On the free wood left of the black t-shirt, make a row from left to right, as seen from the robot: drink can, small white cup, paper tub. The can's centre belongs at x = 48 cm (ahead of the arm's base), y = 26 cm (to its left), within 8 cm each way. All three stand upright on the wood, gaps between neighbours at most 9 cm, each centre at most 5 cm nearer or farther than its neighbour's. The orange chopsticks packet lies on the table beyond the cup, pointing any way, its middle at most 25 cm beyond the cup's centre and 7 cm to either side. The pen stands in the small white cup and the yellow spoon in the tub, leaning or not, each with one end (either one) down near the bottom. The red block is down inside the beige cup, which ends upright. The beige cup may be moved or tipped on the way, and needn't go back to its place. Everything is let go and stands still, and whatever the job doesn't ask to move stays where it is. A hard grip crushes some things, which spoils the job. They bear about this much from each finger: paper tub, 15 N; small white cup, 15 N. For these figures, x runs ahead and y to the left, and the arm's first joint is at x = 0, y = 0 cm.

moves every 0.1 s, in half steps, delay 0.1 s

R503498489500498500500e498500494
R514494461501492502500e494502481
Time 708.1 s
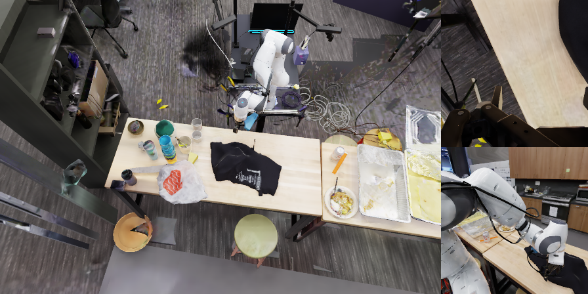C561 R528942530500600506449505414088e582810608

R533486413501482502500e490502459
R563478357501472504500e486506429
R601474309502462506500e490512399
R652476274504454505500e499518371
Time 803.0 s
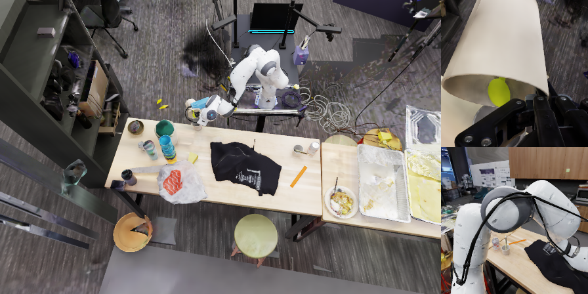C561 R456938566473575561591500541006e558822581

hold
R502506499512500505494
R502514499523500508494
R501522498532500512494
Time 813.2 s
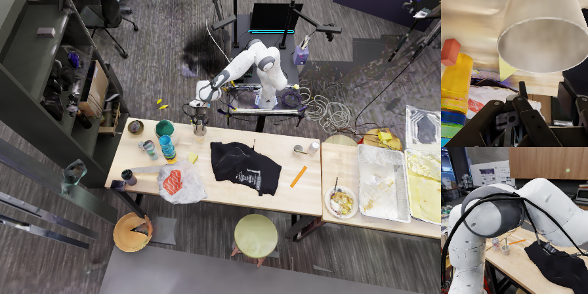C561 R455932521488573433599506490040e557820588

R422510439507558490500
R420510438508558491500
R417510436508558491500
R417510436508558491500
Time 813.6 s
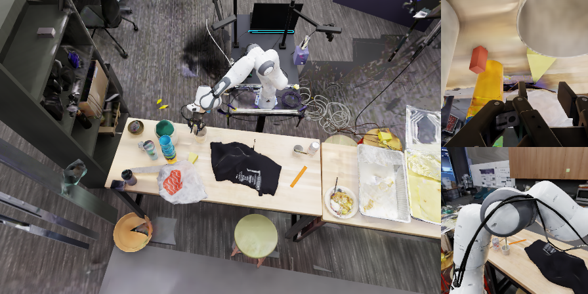C561 R445932514474577441593503463040e555823581

R418510438509556493500
R414510439510556493500
R413512444511556495500
R411514444511558495500
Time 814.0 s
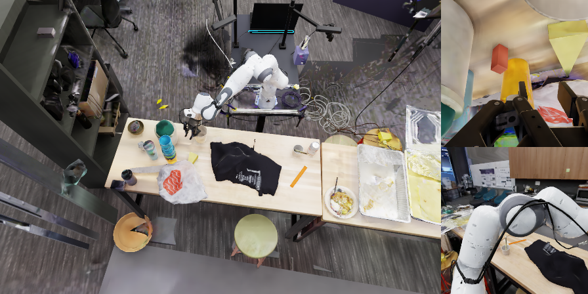C561 R434933504462581455577500436040e552831570

R417528451510558497500
R421542456510558499500
R429558464510550499500
R438564472510542499500
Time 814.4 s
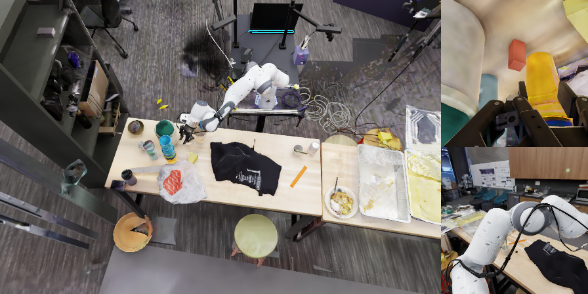C561 R425935499455583468559500419040e552840559

R448562479508534498500
R463544488508522498500
R470534490506514498500
R474528491504508499500
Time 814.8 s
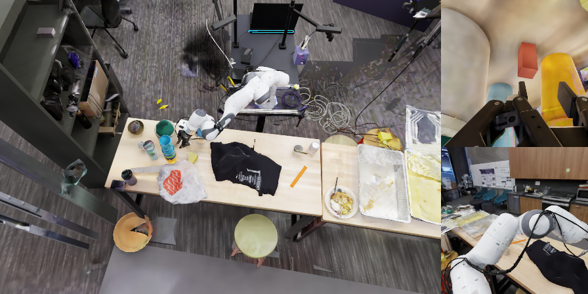C561 R418944496450584478545503411040e551852549

R479526491503506497500
R482524495503504497500
R482524497503504497500
R482524497503504497500
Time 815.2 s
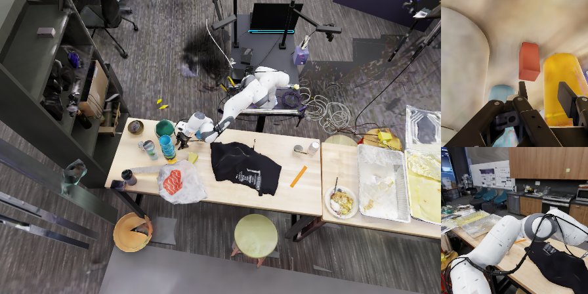C561 R417947495449584479544504410040e549856548

R484524496501504496500
R484524496501504496500
R489520497
R493516496
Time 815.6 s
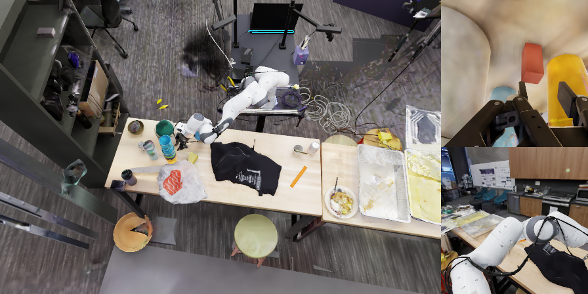C561 R415949495449584479543504410040e548858547

R496512495
R498508494
R499508496
R499508498
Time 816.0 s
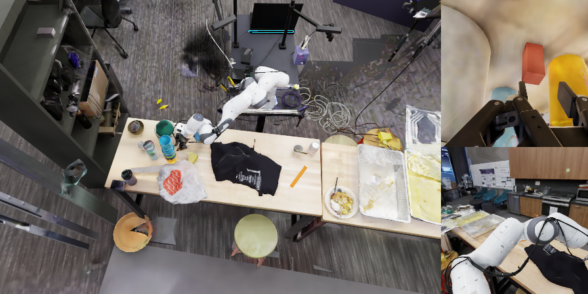C561 R414950494449584480543504410040e547860547

R498508499
R498506501
R499504498
hold
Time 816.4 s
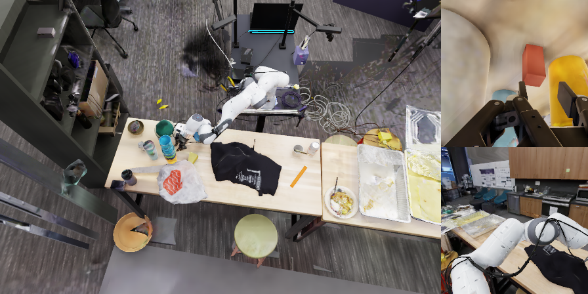C561 R414950495450584480542504409040e547860547

hold
hold
hold
hold
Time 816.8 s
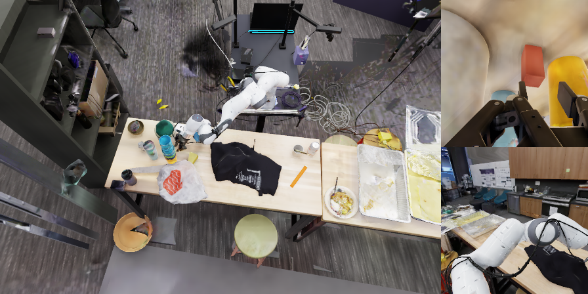C561 R414951494450585480542503409040e546861547

hold
R494518502503502495505
R488532503506504492505
R480540504506506492505
R475540501505504495500
R474536497
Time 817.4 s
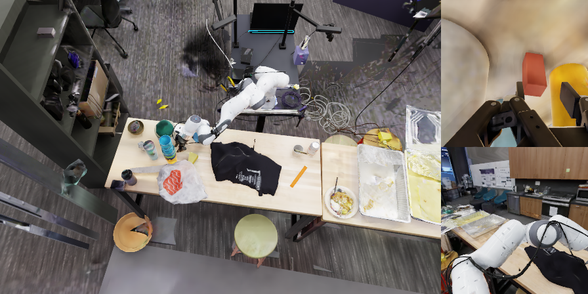C561 R413955495455587483541503409045e544864547

R477528494
R481522491
R487514491
R487514491
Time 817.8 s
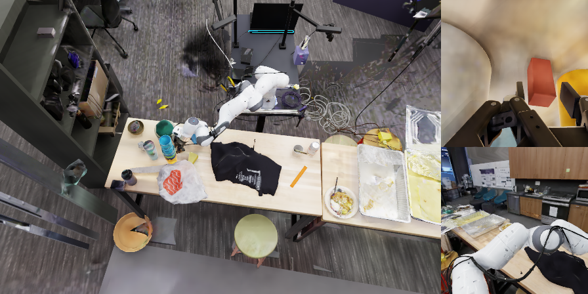C561 R410959495455588484540504408045e542868547

R490514493
R488516493
R490514493
R492510494
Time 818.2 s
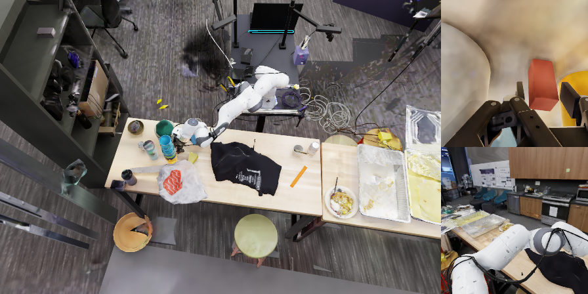C561 R409961494455588484540504408045e541870547

R496504493
R498502492
R498500494
R499500496
